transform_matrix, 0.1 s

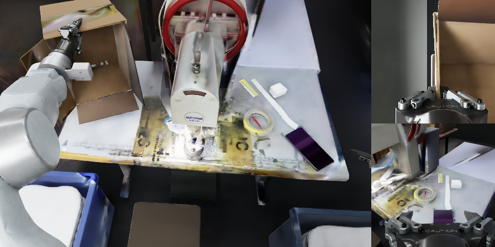R 422 -436 231, 76 34 -55, 40 -92 0, 101. L 888 318 352, 98 -19 -4, -3 1 -100, 9. Camera 120 89 860, 56 -7 -83, -13 -99 0
right matrix: 0.506 0.401 0.764 0.422 0.217 -0.916 0.337 -0.436 0.835 -0.004 -0.551 0.231; gripper: 0.101
left matrix: -0.190 -0.035 0.981 0.888 -0.982 0.008 -0.190 0.318 -0.001 -0.999 -0.036 0.352; gripper: 0.009

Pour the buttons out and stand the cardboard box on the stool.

left matrix: -0.204 0.068 0.977 0.898 -0.978 0.021 -0.206 0.309 -0.035 -0.997 0.063 0.364; gripper: 0.000
